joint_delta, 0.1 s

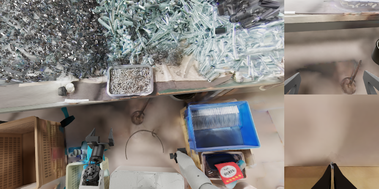R joints -14 -21 74 34 35 -28 29, 296 -311 26, 6 -37 -93, 99 17 0, 4. L joints -32 3 2 -125 5 26 0, 435 244 555, 92 0 -40, 2 -100 3, 89. Camera 398 8 1378, 28 4 -96, 4 -100 -3

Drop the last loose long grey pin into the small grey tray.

R502489508539508476518496 L502499498499499502498500
